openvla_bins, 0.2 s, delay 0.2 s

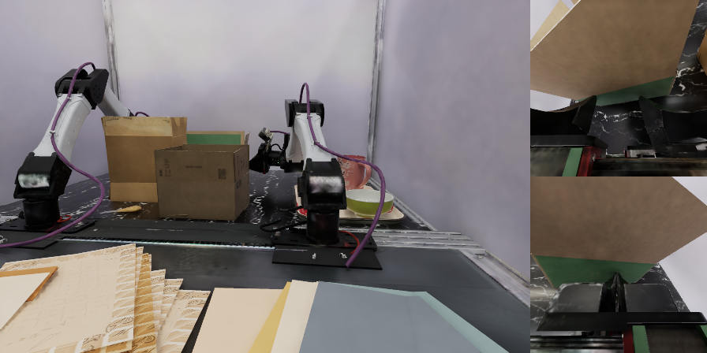R -68 -44 1123, -97 -7 21, 22 -52 83, 0. L -346 -55 1119, 96 24 14, -4 63 -77, 86. Camera 250, 0 -98 -20

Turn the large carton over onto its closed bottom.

133 136 107 116 131 121 0 115 122 121 112 117 134 252
